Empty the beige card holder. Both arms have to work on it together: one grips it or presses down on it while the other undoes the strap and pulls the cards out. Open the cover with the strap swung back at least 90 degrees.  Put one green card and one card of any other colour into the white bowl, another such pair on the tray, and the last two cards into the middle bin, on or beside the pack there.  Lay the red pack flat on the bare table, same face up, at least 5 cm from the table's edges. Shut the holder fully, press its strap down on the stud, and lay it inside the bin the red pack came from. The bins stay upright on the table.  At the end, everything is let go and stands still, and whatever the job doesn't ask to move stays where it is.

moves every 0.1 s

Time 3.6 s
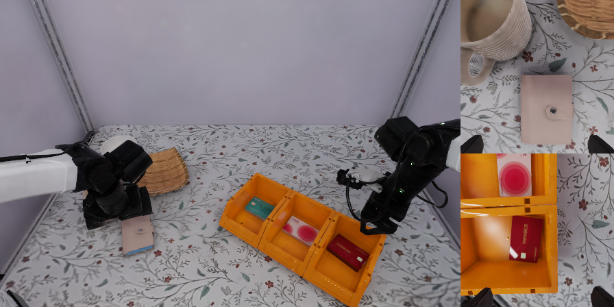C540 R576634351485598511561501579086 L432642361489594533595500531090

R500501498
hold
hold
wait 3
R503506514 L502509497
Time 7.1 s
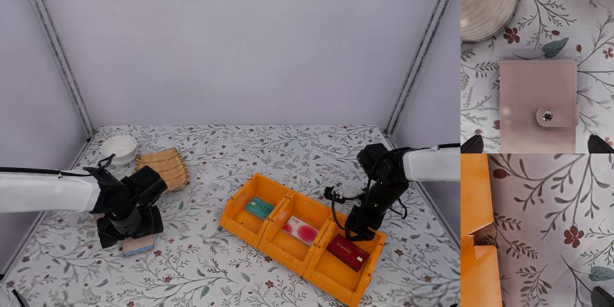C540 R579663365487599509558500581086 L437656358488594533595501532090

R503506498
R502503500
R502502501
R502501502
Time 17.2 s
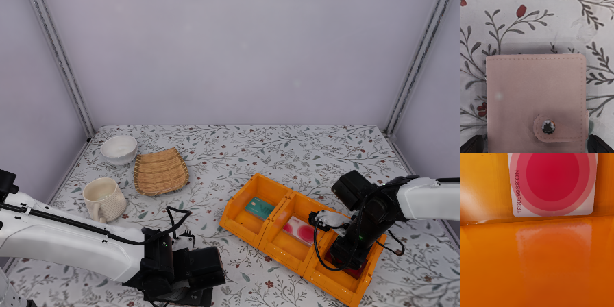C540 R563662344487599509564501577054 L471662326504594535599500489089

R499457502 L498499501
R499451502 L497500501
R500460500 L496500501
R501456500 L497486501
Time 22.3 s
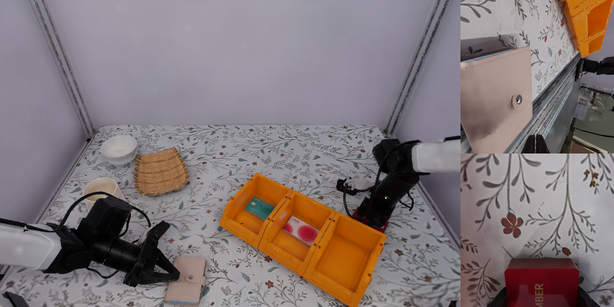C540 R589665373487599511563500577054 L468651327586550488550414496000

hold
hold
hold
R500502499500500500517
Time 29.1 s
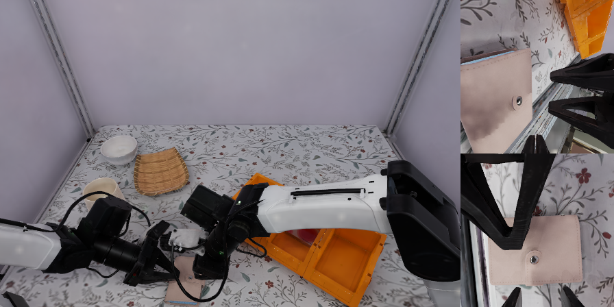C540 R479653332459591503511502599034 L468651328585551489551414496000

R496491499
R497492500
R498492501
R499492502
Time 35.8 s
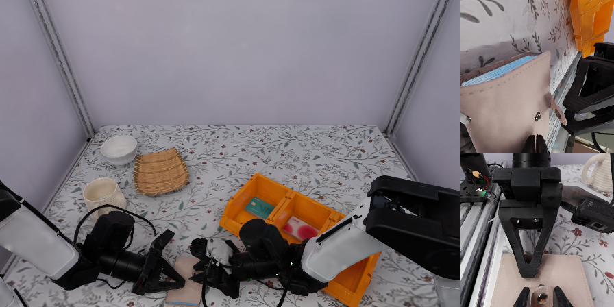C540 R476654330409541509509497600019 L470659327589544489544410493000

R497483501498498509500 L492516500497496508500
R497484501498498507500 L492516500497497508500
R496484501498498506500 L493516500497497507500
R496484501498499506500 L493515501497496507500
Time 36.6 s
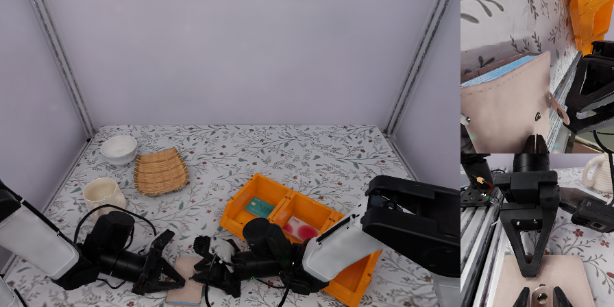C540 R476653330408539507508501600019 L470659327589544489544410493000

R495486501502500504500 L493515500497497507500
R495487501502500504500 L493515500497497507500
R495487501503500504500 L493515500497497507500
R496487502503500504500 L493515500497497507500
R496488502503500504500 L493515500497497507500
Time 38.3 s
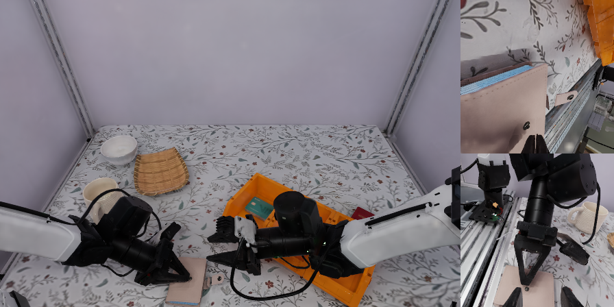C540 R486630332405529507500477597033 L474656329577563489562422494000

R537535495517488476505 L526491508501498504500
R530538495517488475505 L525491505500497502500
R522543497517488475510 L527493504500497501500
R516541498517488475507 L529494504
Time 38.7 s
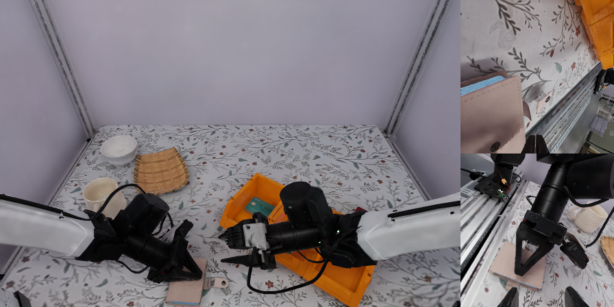C540 R492631332408539505487458590042 L481655329575566490566425494000

R511532502518488478511 L529499505
R510529503519488479507 L530502507500497498500
R511531504518489478511 L526507508501497497500
R512534504517490478507 L524507509502497495500
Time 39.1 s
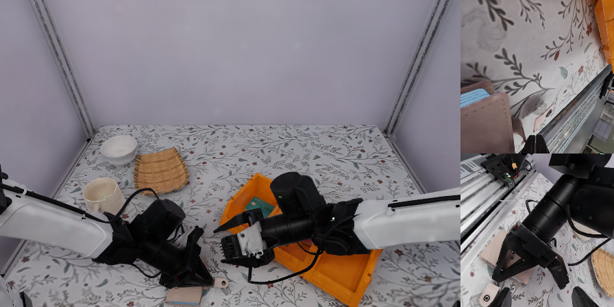C540 R490630333411546505473440576054 L486660328572569488569428496000

R513535503512493479500 L521502510503498494500
R513537503512493479507 L518495511504498493500
R512539503513492478507 L514491510504498494500
R511538504516491477510 L511491509503498495500
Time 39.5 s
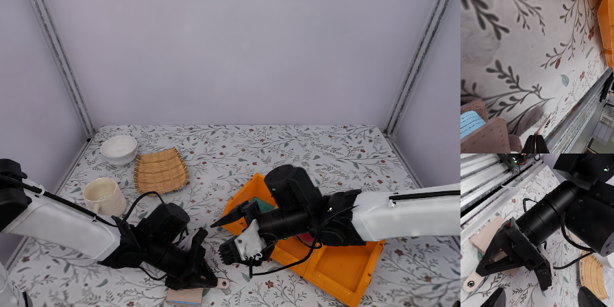C540 R490629335414551507464430561064 L489661328573567489567426496000

R510539504517490477507 L510492508503498496500
R511540504517490476510 L509492507502499496500
R512541503517490475507 L509493507502499496500
R511541501518489475510 L508493507502499497500
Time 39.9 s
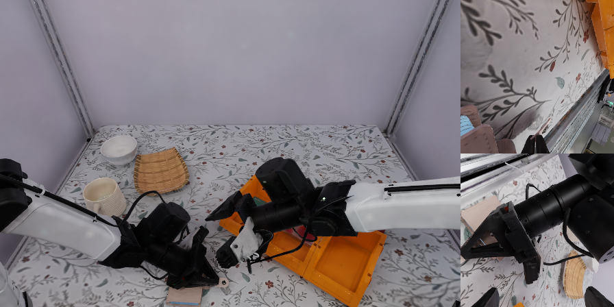C540 R489628339418556512453422541076 L490661329574566491566425496000

R512540500518489475507 L507495505502499497500
R512540500518489475511 L504495503
R512540502518489475507 L502497501
R513539500512492478500
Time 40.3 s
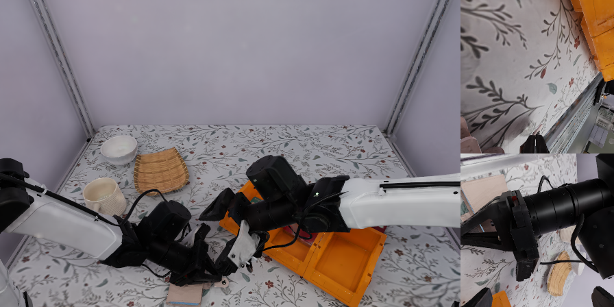C540 R487628340423561518442421519087 L491660330576565493565424495000

R515539498506495480500
R516539495500498483500
R515538494497499484500
R514537494496500485500
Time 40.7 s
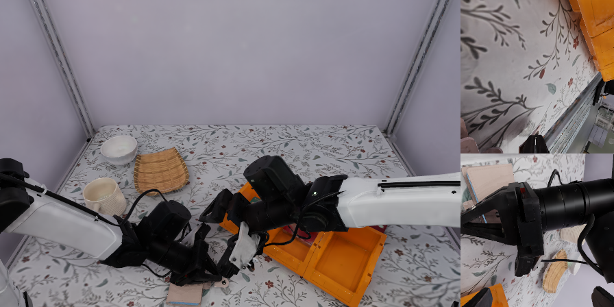C540 R488629341425563520438422512087 L491660330576565493565424495000

R513536493495500486500
R513533493495500487500
R511524494496500490500
R510514496497500493500
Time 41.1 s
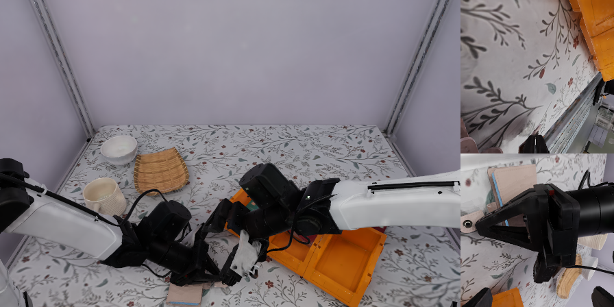C540 R490637340431570518431429514087 L491660330576565493565424495000

R506508497498500496500
R504504498
R501502499
hold
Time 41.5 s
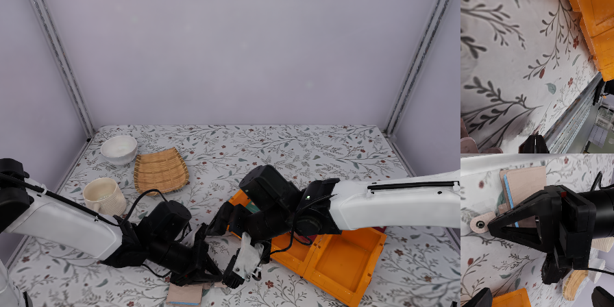C540 R491638339433572517429431515087 L491660330576565493565424495000

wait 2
L494490499
L489480500
L476476498499500501514
L464478496499501501508
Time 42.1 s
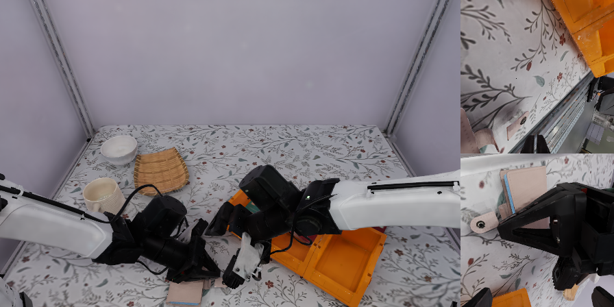C540 R491638339433572517429431515087 L489653330577563494563422494006

L460490497498501503506
R491505501 L454498495497502504500
R482510501 L453500492496503504500
R475513502 L452499491496503503505
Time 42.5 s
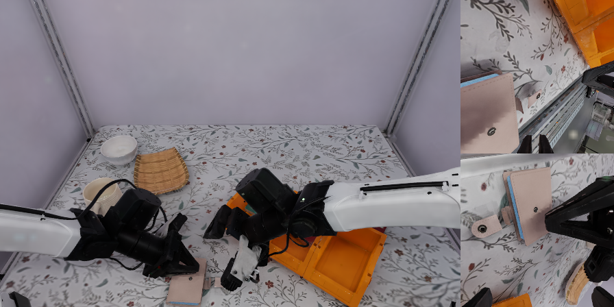C540 R490642339434574516428433515087 L477649331577564495564423495006

R470511503 L451498492497503502506
R469507505501502504500 L452500492497504502505
R470504507501502504500 L454503491496505502500
R477500506501503504500 L466505489495505502500
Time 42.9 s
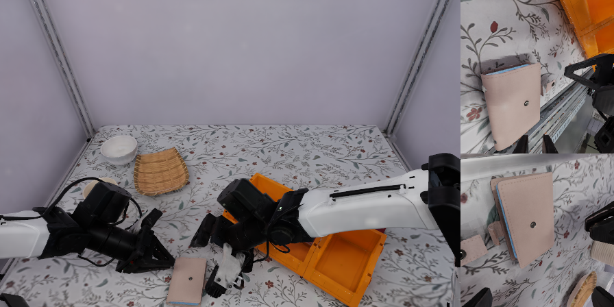C540 R482648339435574514427433514087 L463647333577564498564423495011

R485495506501502504500 L472505487495506502500
R492492505501503504500 L475505486495506501500
R494490505501502504500 L475504490495504500500
R494491504501502503500 L478502491496504500500
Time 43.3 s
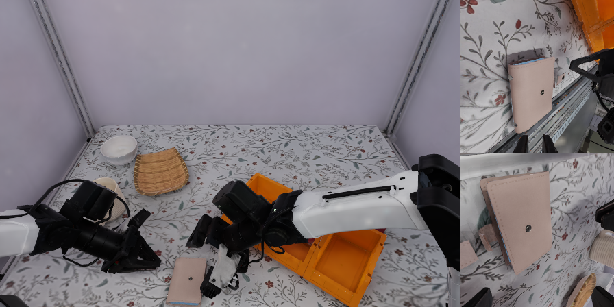C540 R480648339434574515427433514087 L456648332576565496565424495011

R495491504501502503500 L482502489496504500500
R495491504501502503500 L486501489496504499500
R496493503501502503500 L487500491496504499500
R497495502 L488500492496503499500
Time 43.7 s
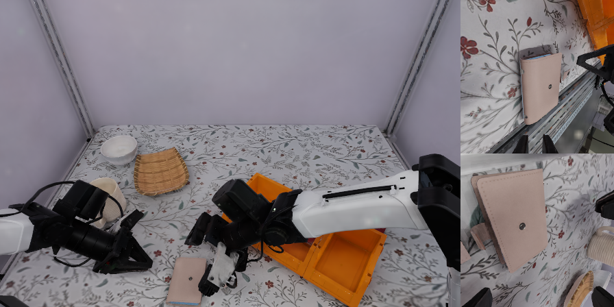C540 R479647340433573516429431515087 L452648332575566495566425494011

R498496501 L489500492495503499500
R499497500 L491499493496503498500
R500498500 L494498493496502498500
L497497494496502498500
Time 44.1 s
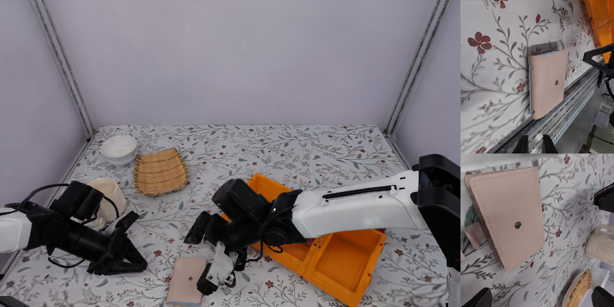C540 R479647340433572517430431515087 L449649331575566494566425494011

L499497494496502498500
L499496495496502497500
L500496496496501497500
L500496496496501497500
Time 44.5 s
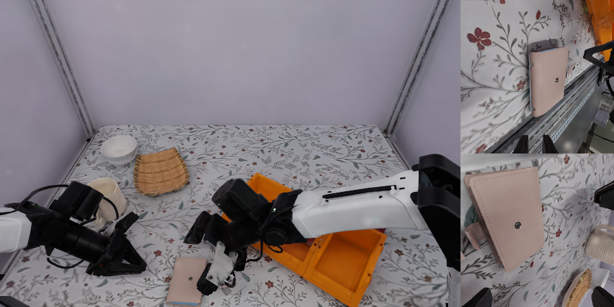C540 R479647340433572517430431515087 L449649330575566493566425494011

L500496497497501498500
L500497498
L500498500
L501498501
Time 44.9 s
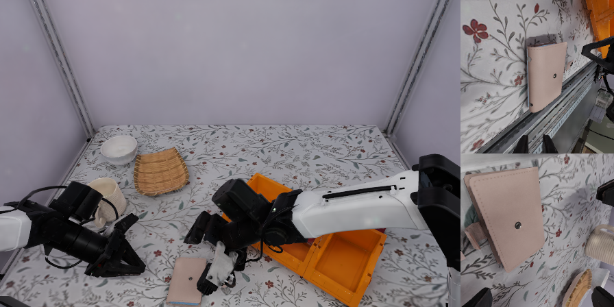C540 R479647340433572517430431515087 L449648330576564490564424496011

hold
hold
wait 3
R497506496 L486496502
R493513494 L472491504
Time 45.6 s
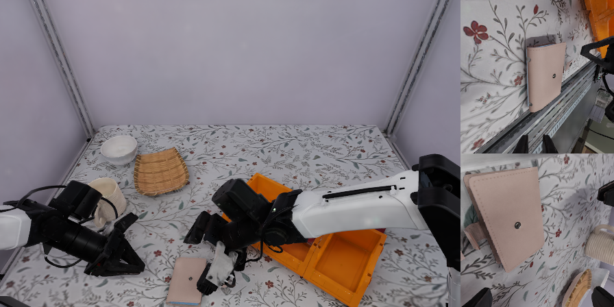C540 R479647340432572517430430515087 L447647331576564492564424496011

R490520491 L459487504
R492521492 L469492496499503500500
R496528496498501497500 L470493488498506500500
R500531499498502496500 L469493484497508499500
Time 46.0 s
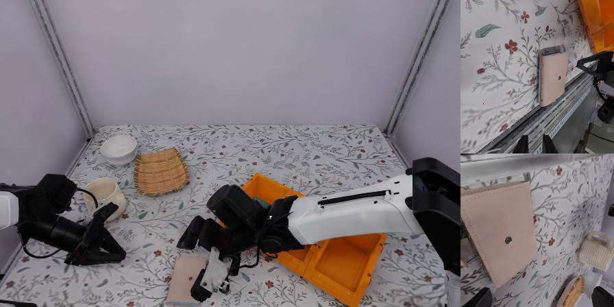C540 R475647338430570517432428513087 L437644335576565495565424496011

R501533501498502496500 L460488489497506499500
R502529500498502496500 L471490489498506499500
R503526499498501496500 L473490485498508499500
R504523498498501496500 L471490483497508500500
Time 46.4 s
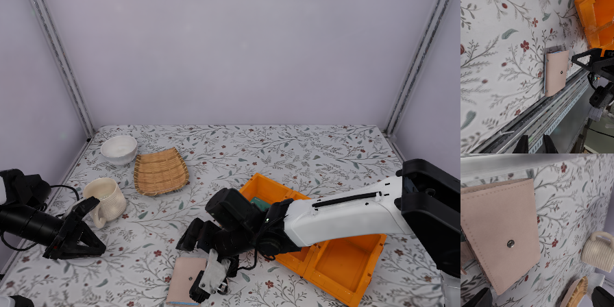C540 R474649339430569517432428513087 L426640337577563496563422495011

R505522498498501496500 L460489487496506501500
R505523498498501496500 L470492486496506501500
R501523498497501496500 L486496481496508501500
R496520498497501496500 L499499479495508501500
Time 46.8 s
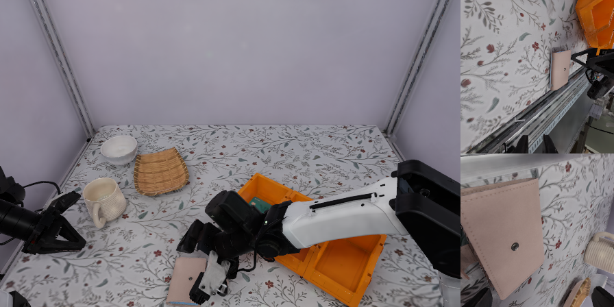C540 R475653338431571517431429514087 L417637338577563496563422494011

R491512498498501497500 L501500482495506501500
R486500500 L501501485495504501500
R484488502 L501501486495503501500
R486484502 L501501488495502501500
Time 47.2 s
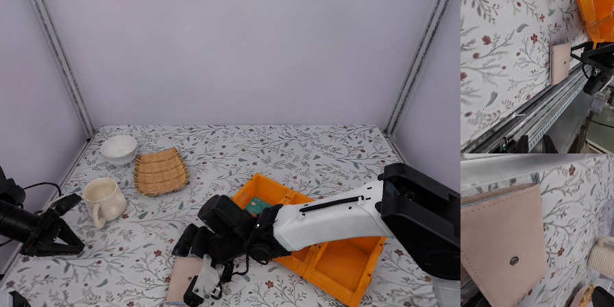C540 R471653338431571517430430514087 L417637336577563493563423493011

R487485502 L501501491496501501500
R486485501 L501501494
R483485500 L501501496
R483486500499500497500 L501501498
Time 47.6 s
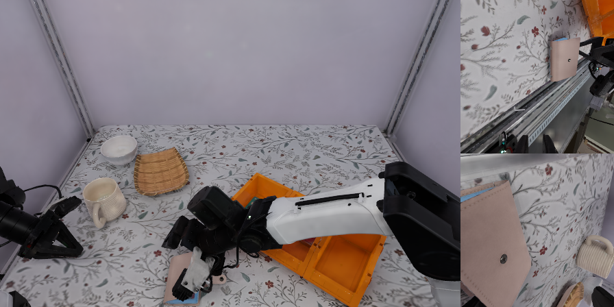C540 R466647339431570517431429514087 L417637334576564490564423494011

R482487499498500497500
R482489500498501496500
R480492500498501496500
R479494500498501496500
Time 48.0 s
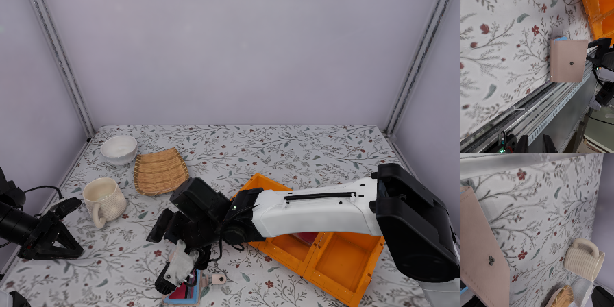C540 R458642339430569517432428513087 L417637334576564490564423494011

R477498500498501496500
R477501500498501496500
R477505500498501496500
R477509500499501496500
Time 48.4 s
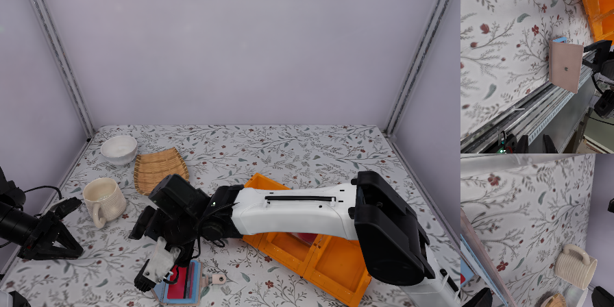C540 R449641340430569517432428513087 L417637334576564490564423495011

R478514500499501495500
R479517500499501495500
R482521501498501496500
R486523501498501496500
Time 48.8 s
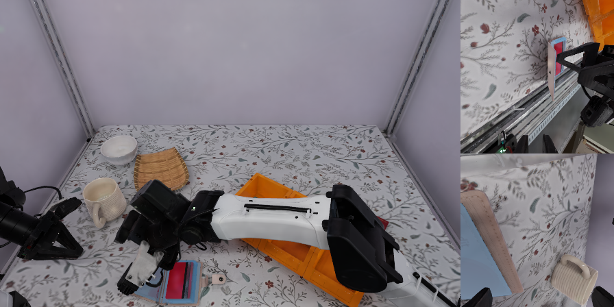C540 R441645340431570517431429513087 L417637334576564490564423495011

R492518501498501496500
R494515500499501497500
R495512500
R494510499
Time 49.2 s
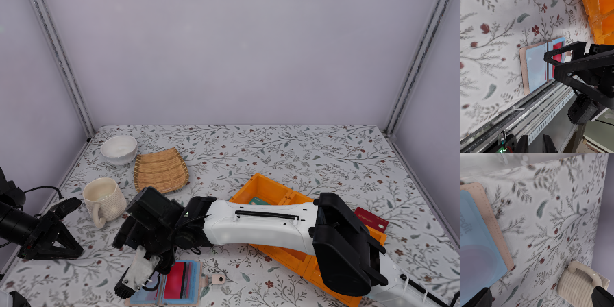C540 R438650341432571516430430514087 L417637334576564490564423495011

R494509500
R496510500
R497509500
R497508501
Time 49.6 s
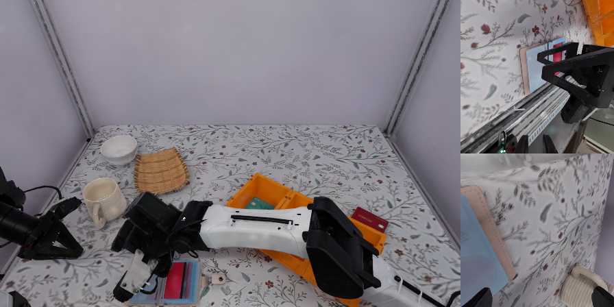C540 R437653341432572516430430514087 L417637334576564490564423495011

R496508501
R497507500
R498505500
R499503500
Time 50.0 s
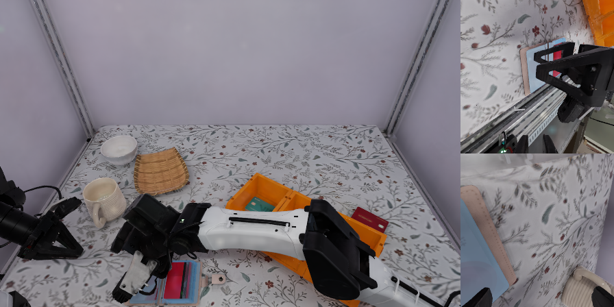C540 R436655341432572516430430514087 L417637334576564490564423494011

R499503500
R499503500
R499503500
R500503500
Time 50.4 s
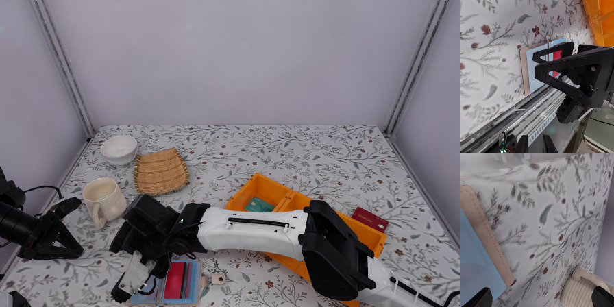C540 R435655341432571517430430514087 L417637334576564490564423494011

R502503499
R503503499
R502503499
R502503499
R502503499
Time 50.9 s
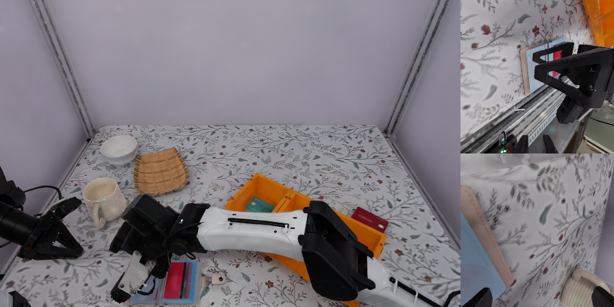C540 R435655341432571517430430514087 L417637334576564490564423494011

R502503499
R502503500
R502503500
R502503500
R502503499
R502502499
R501502499
R502503500
R501503500
R501502500
R501502499
R501502499
R501502499
R501502500
R499492497
R498482495
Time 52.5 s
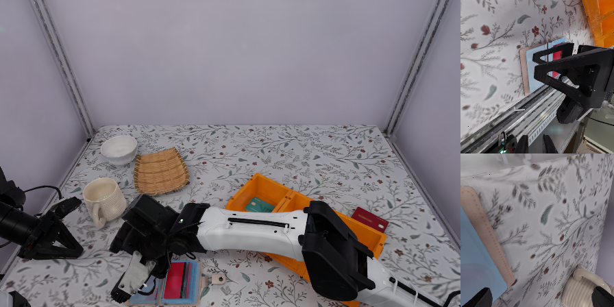C540 R436655341433573516429431515087 L417637334576564490564423494011

R507473495
R515464497
R528465500501500504474
R538466501502501505474
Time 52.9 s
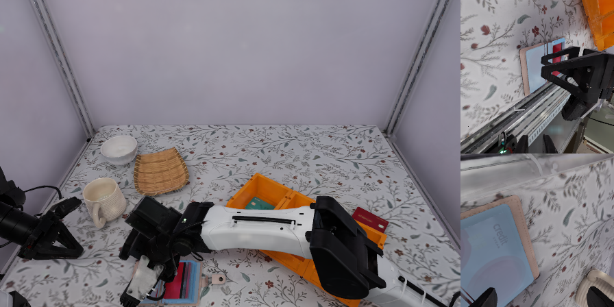C540 R445657337441579514422439517070 L417637334576564490564423494011

R531463504503500509483
R524457510505500514473 L513507498500499500522
R524459514505500515474 L526513497500499501523
R526464514505500514484 L535518496500498501514
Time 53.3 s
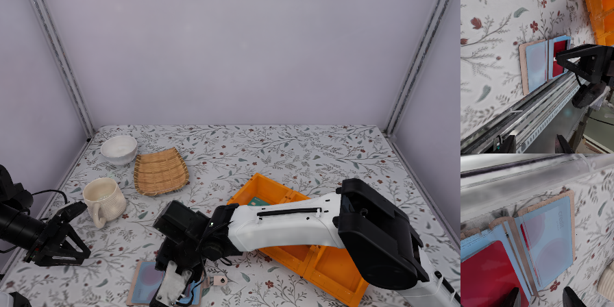C540 R459658335442581514422441519036 L422640331576564488564423495033

R525463512506499515474 L537518501502496502523
R527468511505499513474 L535518507502492501522
R523468510505498513484 L532517510502491501514
R510463511506498515500 L525512513502491500500
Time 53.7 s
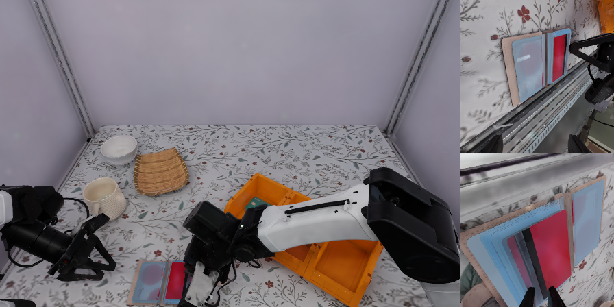C540 R473659335443581514421442520011 L433646327574566487566425494055

R502465511506497515489 L518511516502491500514
R498470510506497515489 L514510516502492500514
R497474509506497514500 L512510514502494500509
R497474510506498513500 L511508512503495500500
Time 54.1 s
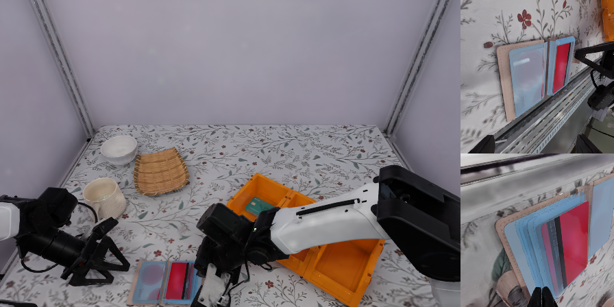C540 R478662334443581513422441520000 L437650328574566490566425499069

R494470511506498514500 L508506512504496500500
R491467511506498514500 L507505511504497500500
R491466511506498514500 L506504510504497500500
R491467511506498514500 L506505509504498501500
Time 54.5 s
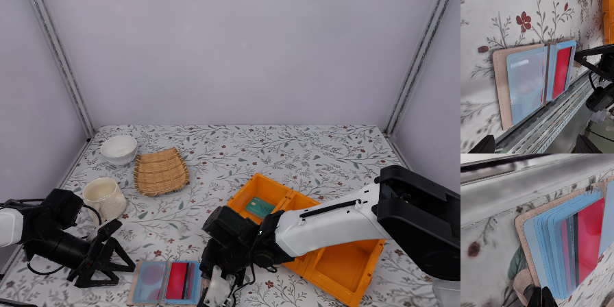C540 R480663335442580514422440519000 L440651328575566491566425501069

R493469510506498513500 L506506508504498501500
R491469510506498513500 L504504509504498501500
R489467511506498513500 L502502510505498501500
R488467511505498512500 L500501510505498501500
